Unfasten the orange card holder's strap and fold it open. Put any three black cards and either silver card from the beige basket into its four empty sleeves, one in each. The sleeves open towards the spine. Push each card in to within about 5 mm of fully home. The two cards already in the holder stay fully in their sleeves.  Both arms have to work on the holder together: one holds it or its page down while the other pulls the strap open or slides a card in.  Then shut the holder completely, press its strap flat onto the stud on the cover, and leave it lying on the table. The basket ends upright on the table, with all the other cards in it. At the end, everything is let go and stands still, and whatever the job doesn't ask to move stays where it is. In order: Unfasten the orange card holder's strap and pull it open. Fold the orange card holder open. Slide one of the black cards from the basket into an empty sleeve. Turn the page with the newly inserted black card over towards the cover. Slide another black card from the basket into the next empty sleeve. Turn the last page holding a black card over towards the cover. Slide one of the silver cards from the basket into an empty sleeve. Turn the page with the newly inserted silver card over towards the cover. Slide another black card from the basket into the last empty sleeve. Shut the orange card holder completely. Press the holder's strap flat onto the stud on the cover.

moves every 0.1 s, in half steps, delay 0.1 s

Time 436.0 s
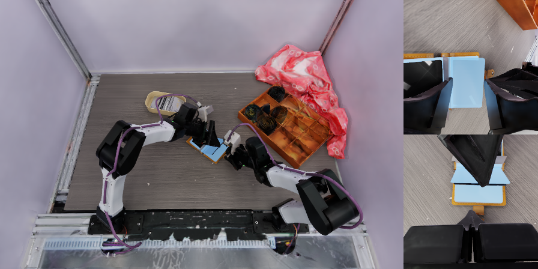C561 R518733352432551552561501579000 L510734367580559514558432455055

L496494498
L496494498
L496496498
R489502509501500502500 L496494498496500493500
R477506520 L497492499492498488500
R466506529502500503500 L497490499488498482500
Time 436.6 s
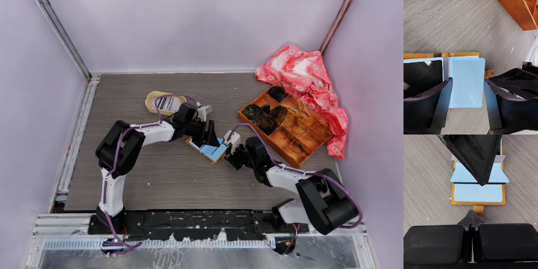C561 R517734353432551552561501579000 L509734367580558514558431457055

R462500537505502504500 L503488501486500478500
R460494541509502506500 L504486500485500477500
R461492542509502506500 L509484499485500474500
R473492532508502505500 L515486497490502478514
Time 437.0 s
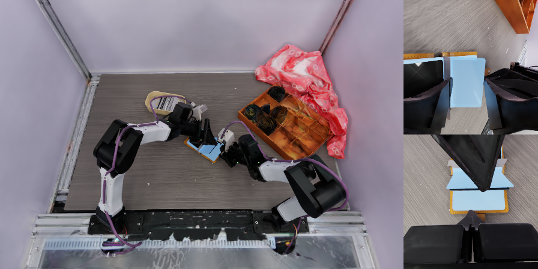C561 R511736357431551551560501580000 L507733368583554513555424466055

R485490521505502504500 L519488497495506482510
R495488510505502504500 L521490496499508487507
R497492507 L518498498503508491500
R499494506 L518498495503508491500
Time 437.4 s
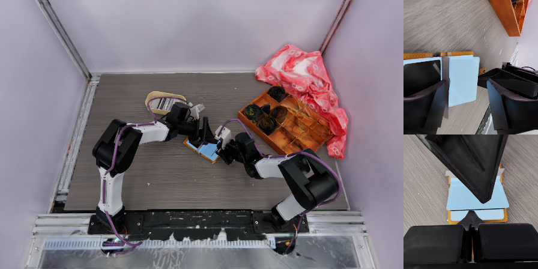C561 R509736360430549553561501580000 L507731368585551513553421470065

R499496503 L520498494503510491500
L505486492503510491500
L487474492503508493500
L470462491504506495500
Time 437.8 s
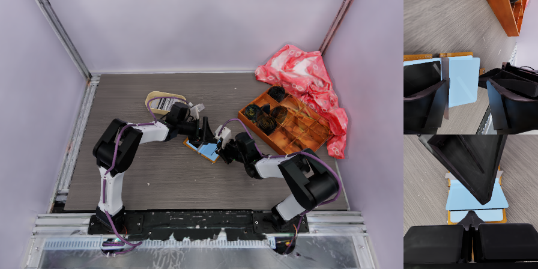C561 R509735360430548553561500579000 L507731368586550512551420469065

L459452488504506495500
L450430504507504500500
L450412518509502503500
L464408521509504503500
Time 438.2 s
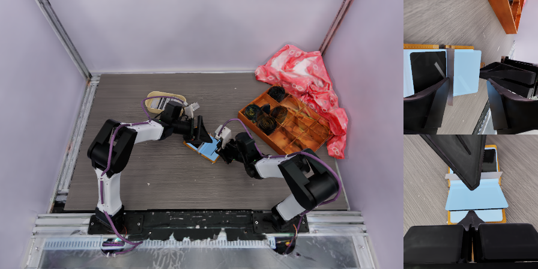C561 R509735360430548553561500579000 L499728369585551512552419471065

L466412532515502512495
L460424538516500521495
R488492518 L451442546517496530494
R475484535498500497500 L441454555518490536494
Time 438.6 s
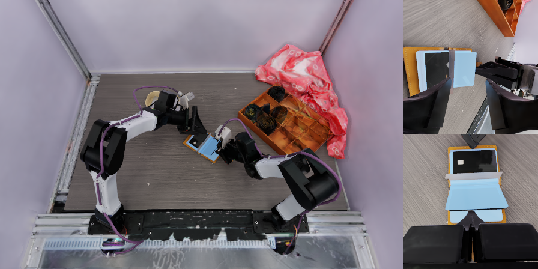C561 R509735360430548553561500579000 L495719376582555515556424468060

R461478549 L434468560519488540495
R452480550495500496500 L431478559518488543494
R451494539491500494500 L430486562517488544494
R451508534489500490500 L430496562515488545494
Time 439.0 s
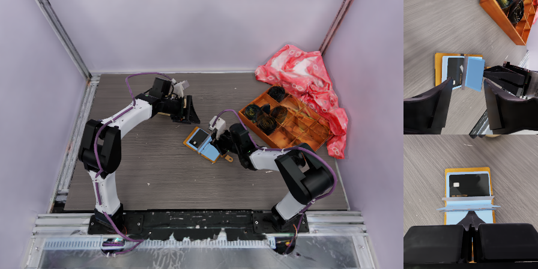C561 R501729370430545555561499579000 L487713387572564526569437465051

R451516534489502490500 L429508563513486546494
R450518537490502492500 L427514560512486547494
R493508507492502495500 L427512557511486546494
R535492480494502499500 L430504557512488545494
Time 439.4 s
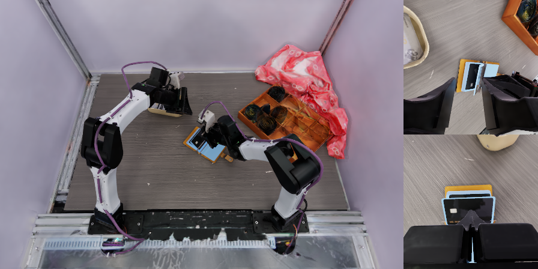C561 R493729376430548553560499580000 L478714397557574535581453466044

R554486465 L443502544510490537494
R572484456498502501500 L442504543511490536494
R577488457502500503500 L439506542511490536494
R570504457 L444504539509492532494
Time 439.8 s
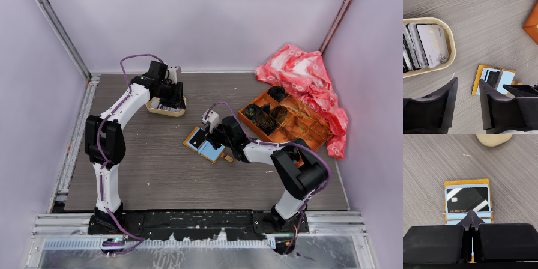C561 R501727371431548555563500578000 L471715404545579541589467468036

R570512454502496503500 L440502544512490533494
R568508458507492507500 L436504544511490536494
R560508461507492507500 L443502537511490531494
R561512465510492508500 L441504541512490533494
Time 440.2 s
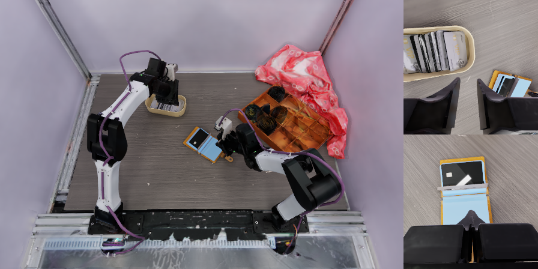C561 R513731365432548556564503577000 L464716410533582547593479471028

R556516466513490508500 L436508541513490535494
R550520467510490508500 L443504537511490531494
R531510475509490506500 L433508544510492527494
R505490490510490505500 L427508550510494522494
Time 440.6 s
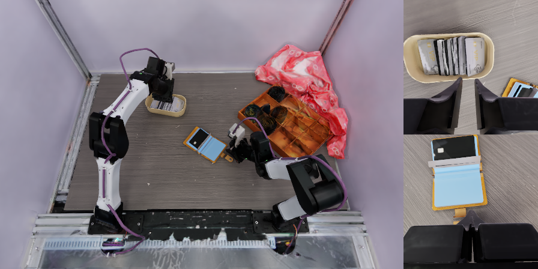C561 R522735361431545556565504576000 L458719415521583551596491474020

R496486493509490503500 L426508551508496519494
R499492491506492501500 L429508548508496516494
R501496490504492500500 L443504541506498513494
R501496490504494500500 L457500533505502508495
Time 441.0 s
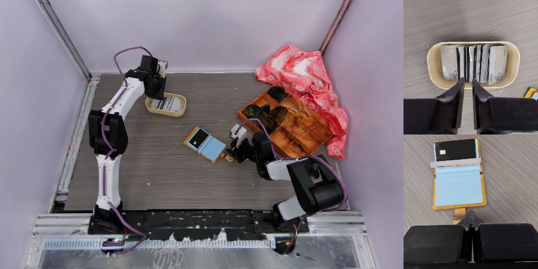C561 R521734361429542556562502578000 L447723421515584552597496477012

R501498490 L467494531507502507495
R503502493 L472492523504502507495
R502502496 L479492519503502505495
L484492520505504504500
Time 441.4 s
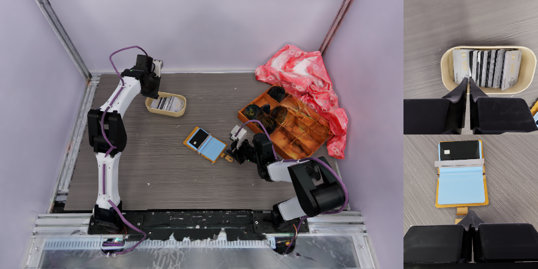C561 R521733360428542555561501579000 L442724425514583553597498478000

L484494515
L484496513
L485496514
L490494511
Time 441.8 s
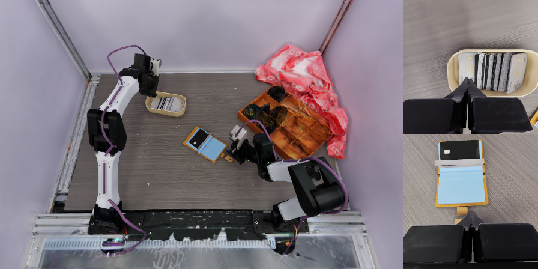C561 R521733360428542555561501579000 L440725426513583554597499477000

L497490509
L500486507
L502486506
L502488506
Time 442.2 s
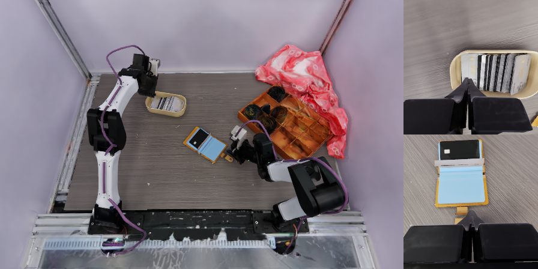C561 R521733360428542555561501579000 L439725427513583554597499477000

L500488504
L500490504
L500494500
hold
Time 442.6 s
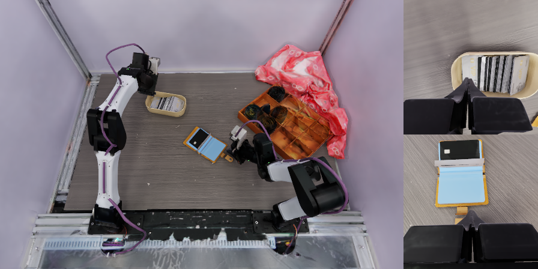C561 R521733360428542555561501579000 L439723428514582555597500476000

L501502497
hold
hold
hold
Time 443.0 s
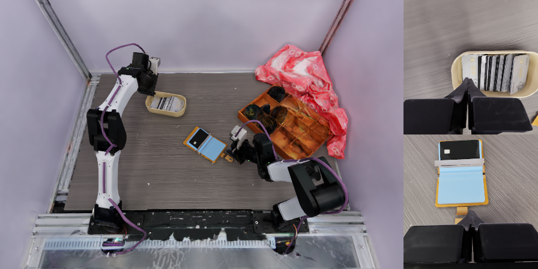C561 R521733360428542555561501579000 L439723427513583554597500476000

hold
hold
R502480522500498500540 L498502504502498503500
R504458543500498500540 L494504506503498508500
R503446553500496500540 L491506508504498509500
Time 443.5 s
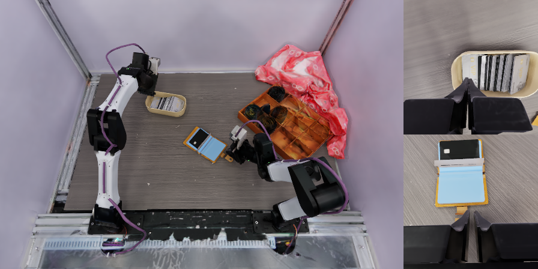C561 R522733361428543555562502579038 L439723427513583554597500476000

R483448569501488502512 L486508511506496513500
R464468566498480501508 L484508515507496515500
R457490559496478500500 L484508515507496515500
R451506560493476500500 L486512516510496515500
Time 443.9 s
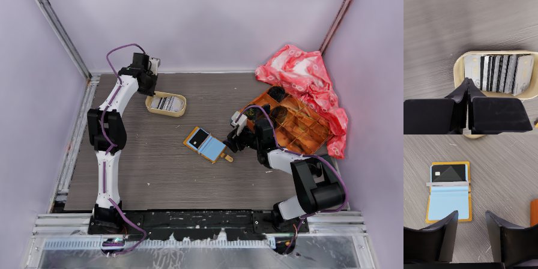C561 R519724374426539554559499581050 L437724428510583555597504476000

R447506561494476499500 L488514515510496515500
R444500560497476499500 L490514514510496515500
R442498564498474501500 L492514510508496516500
R437500560497472502500 L495514510511498517500
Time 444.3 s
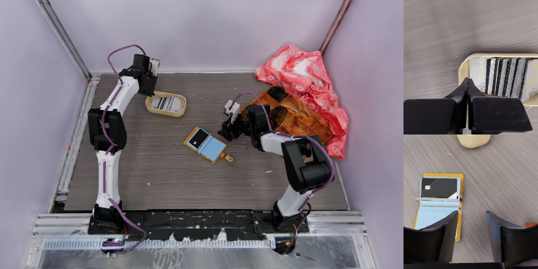C561 R513724385422540549554500584050 L435726429505582557597509478000

R436504556497472502500 L495514508508498516500
R435506554496472500500 L494518506508498516500
R434508552496470500500 L494510509510496515500
R436506551496472500500 L494512509511496514500
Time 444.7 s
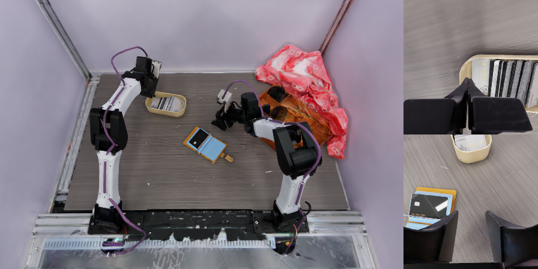C561 R506723397418538542546500589050 L435729430501582558596515478000

R433510551496472500500 L494514506509496511500
R432516546493472500500 L495512508508498509500
R433518544493472500500 L497506509509498506500
R426530536493474500500 L497508509509498506500
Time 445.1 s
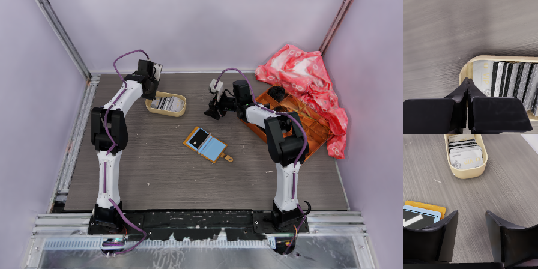C561 R498722409414537535537498593050 L434732430498581559596517478000

R425540525490478499500 L494516506506498506500
R424546516490480499500 L495518503506498506500
R440540503490484499500 L495512503505498504500
R447534499493488500500 L495508503505498504500
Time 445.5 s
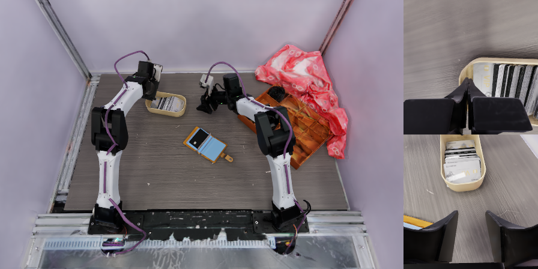C561 R489726415412538529531500595050 L434734430498581559596518478000

R453526497496490500500 L496502505505498504500
R451520501496492500500 L496502505505498504500
R451522501496492500500 L495502503505496504500
R457522499496494500500 L495502503505496504500
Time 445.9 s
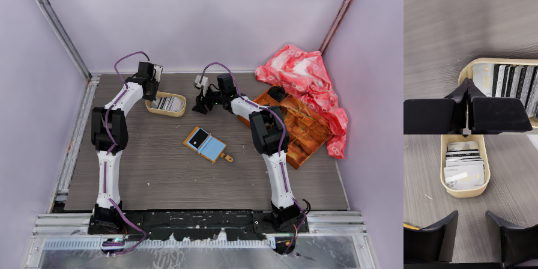C561 R484728416411537527529499596050 L434734430498580560596518478000

R464524500494496499500 L497502502503498505500
R469524501494498499500 L497498502
R469522503494498499500 L499494503
R468522502494498499500 L503494501
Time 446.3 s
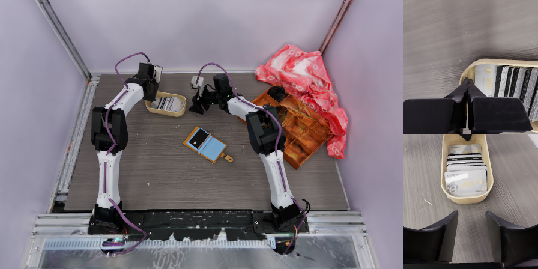C561 R481729417411537526528499596050 L433735431496579561596520480000

R471522500494498499500 L503496498
R476520496494498499500 L503496498
R481520496494498499500 L503496498
R483516496494498499500 L502494499
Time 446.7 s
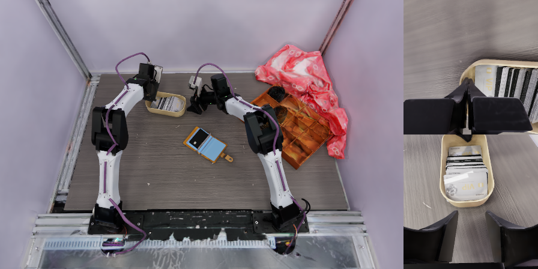C561 R479730417411537526528499596050 L433735431496579561596521480000

R483516496494498499500 L500494500
R484516498494498499500 L500494500
R483516496494498499500 L500494500
R487516494494498499500 L500496500
R493514493494500499500 L500496500
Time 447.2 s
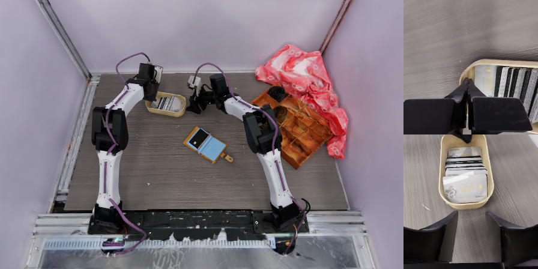C561 R477731417411538525527500596050 L433735431496579561596521479000

R498508497 L500496500
L500494500
L500496500
L500496500
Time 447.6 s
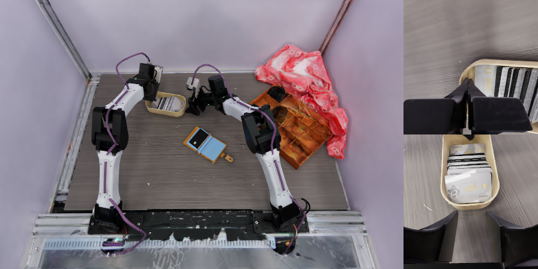C561 R477732416411538525527502596050 L433735431496579561596521479000

L500496500
L500496500
R498498501 L502498499
R496498500 L504502500
R493498500 L504506500
R488498500 L504510500
R486498500 L506514498
R484498498 L506518498
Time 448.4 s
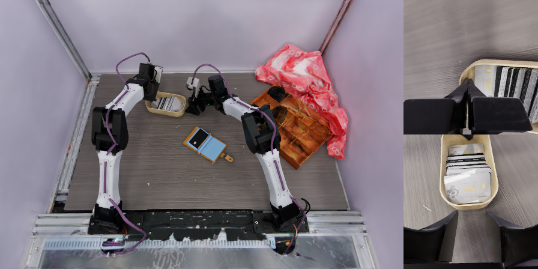C561 R476732417411538525528502596050 L433735431496579561596521479000

R489500498 L506520498
R492500498 L507518503
R494500499 L505514504
R494500499 L506514506
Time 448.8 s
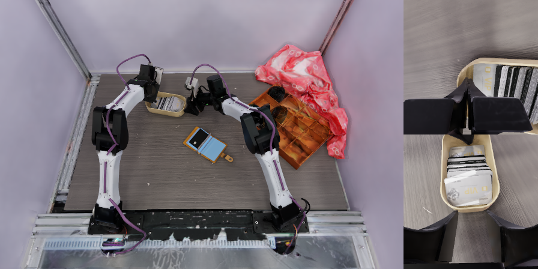C561 R475732417411538525528502596050 L433737430496580560596521479000

R494498499 L505516504
R496498498 L505514504
R496498498 L504514502
L504514502
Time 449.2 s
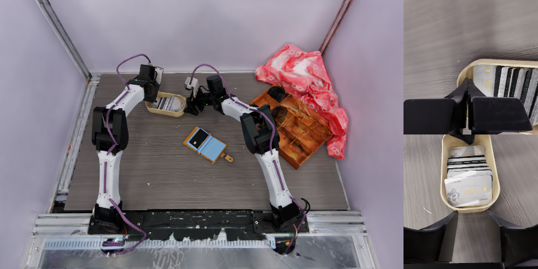C561 R475732416411538525528502596050 L433737430496579561596521479000

L504516502
L503514501
L503512501
L502510499
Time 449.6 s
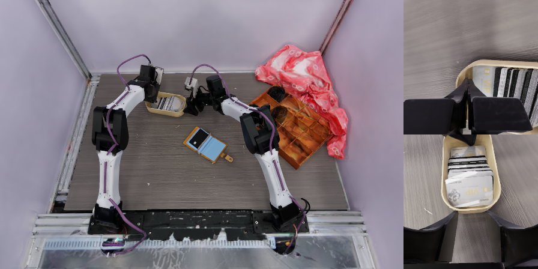C561 R475732416411538525528502596050 L434737430496579561596521479000

L500508500
L500508500
L499508498
L499508498
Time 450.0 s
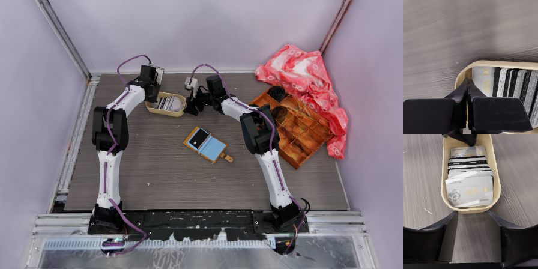C561 R475732416411538525528502596050 L434737431496579562596521479000

L499508498
L499508498
L499508498
L499508498
L499504498
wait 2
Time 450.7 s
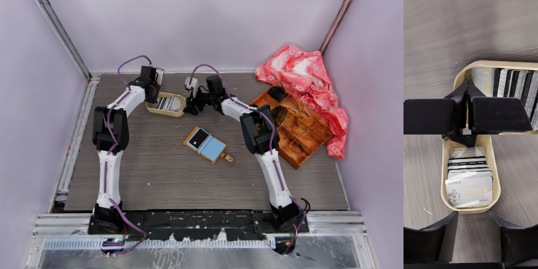C561 R475732416411538525528502596050 L434738430496579561596521479000

hold
L502498499498498494500
L503498498497498488500
L505498497496500483500
L505498497496500479500
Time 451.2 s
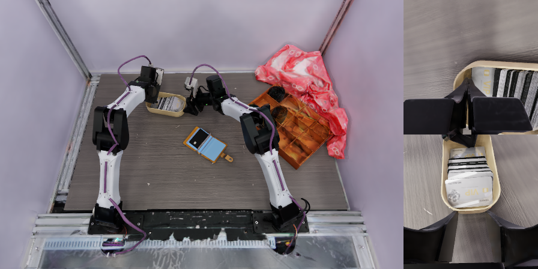C561 R475732416411538525528502596050 L434738430497579561596519480000

L508498495494502476500
L507496493493502474500
L507496493493502474500
L509494492493502474500
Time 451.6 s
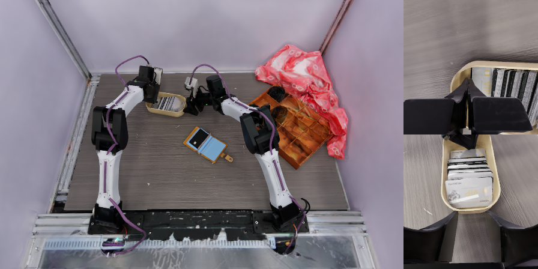C561 R475732416411538525528502596050 L436739430504580559597510480000

L510492493493502474500
L512490492493502474500
L513490491491502472500
L513490491493504471500
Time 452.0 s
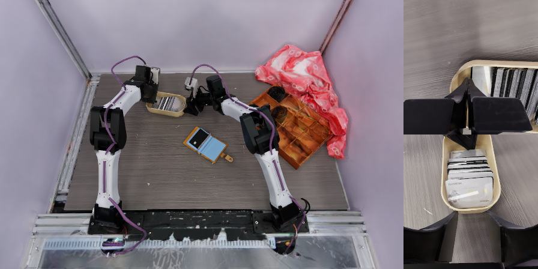C561 R475732416411538525528502596050 L436739430511581558598501481000

L512490492493504471500
L512490492494504473500
L512490492494504473500
L512492492493502474500
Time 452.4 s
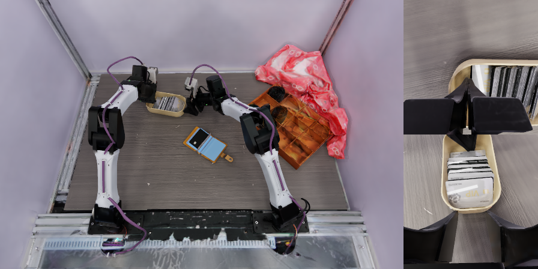C561 R475732416411538525528502596050 L438739429519581556598491481000

L509492492493502478500
L507492493494504483500
L507494493497504488500
L506492494496504491500
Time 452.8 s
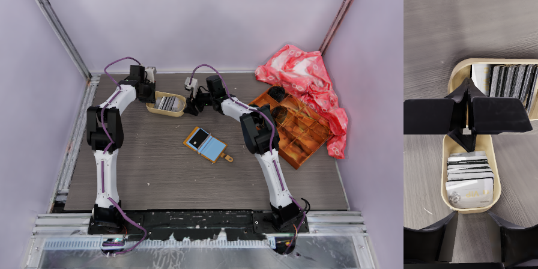C561 R475732416411538525528502596050 L438739429523580555597485481000

L504494495497504492500
L504492495497504492500
L502494496498502494500
L502494499
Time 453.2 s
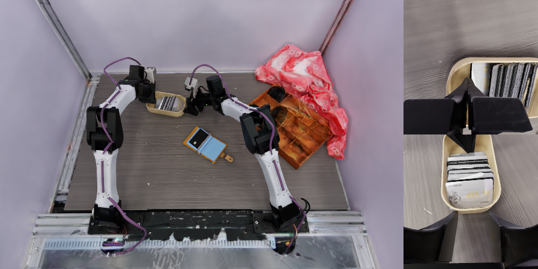C561 R475732416411538525528502596050 L439739428526580554596482481000

L501494502
L501494502
L501494502
L501496502
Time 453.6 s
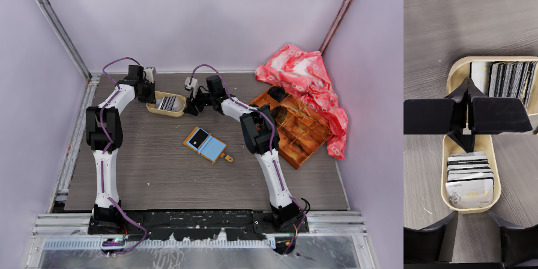C561 R475732416411538525528502596050 L439738428527580554596481480000

L501496502
L501496502
L501496502
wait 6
L498492504498500501500
L494486506495502503500
L496482505493502504500
L498492497490502507500
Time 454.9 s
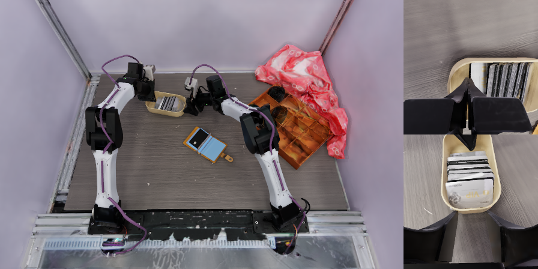C561 R475732416411538525528502596050 L439733431527579556596481480000

L501514480482504509500
L505528475479504509500
L504532476482502509500
L509532477483502511500
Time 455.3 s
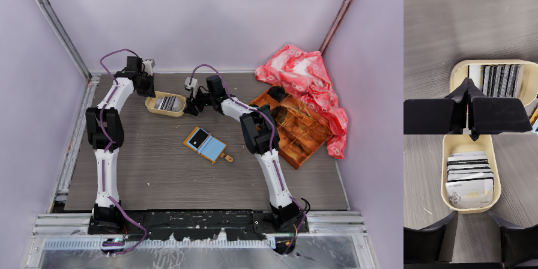C561 R475732416411538525528502596050 L439731431527581552596481481000

L515530479484504513500
L514528484487504513500
L507528486489502512500
L497530485490500511500
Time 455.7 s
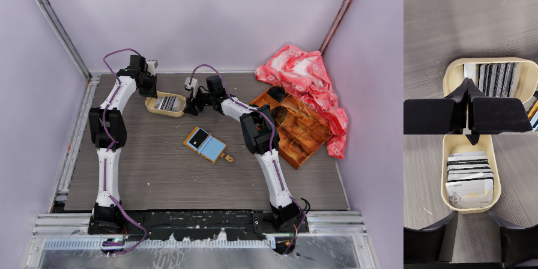C561 R475732416411538525528502596050 L442731429527583549596481480000

L492528488492500510500
L492526491494500509500
L493526493494500509500
L494524494495500508500
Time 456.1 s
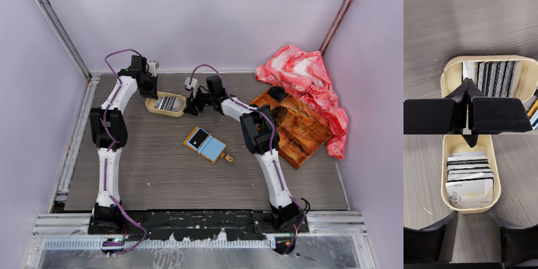C561 R475732416411538525528502596050 L442732428525585547596482481000

L495518496497500507500
L499506498
hold
hold
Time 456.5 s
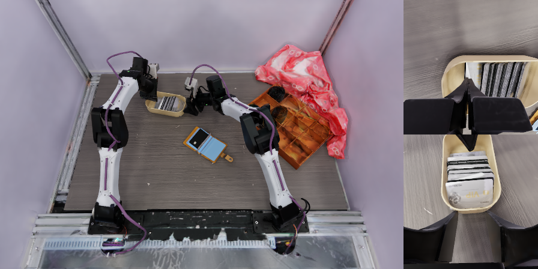C561 R475732416411538525528502596050 L441735428522586546597485481000

hold
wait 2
L505502497
L508506495
L508512495
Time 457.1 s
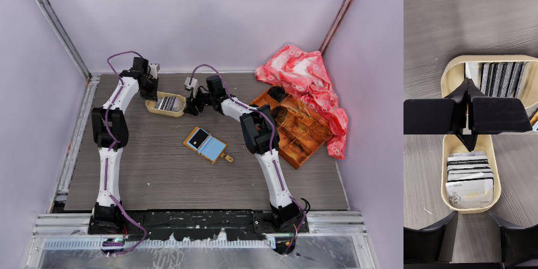C561 R475732416411538525528502596050 L441735427522587545597485481000

L512510500
L508502509506500498500
L507504507505500497500
L505506504
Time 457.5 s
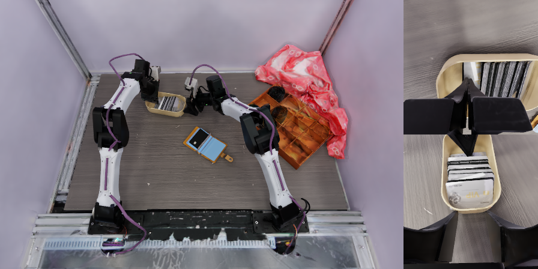C561 R475732416411538525528502596050 L442737427522587544597485480000

L504508502
L504510500
L504512500
L503512498
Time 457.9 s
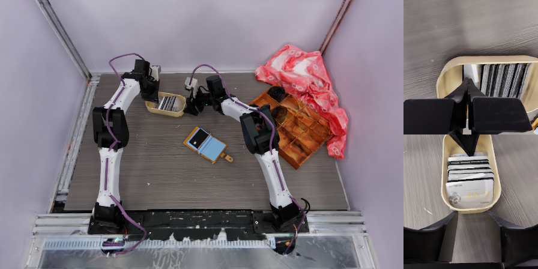C561 R475732416411538525528502596050 L442737428523586546597485480000

L505512497
L502512496
L498512497
L496512498
L494512499
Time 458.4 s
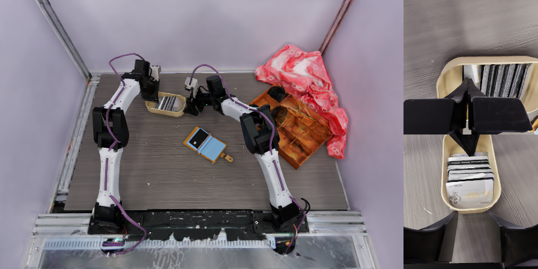C561 R475732416411538525528502596050 L442737428523586546597485480000

L492512498
L490512499
L488512500
L488512500
L490512499
L492512498
L492512498
L492512498
L492512498
L492512498
L493512500
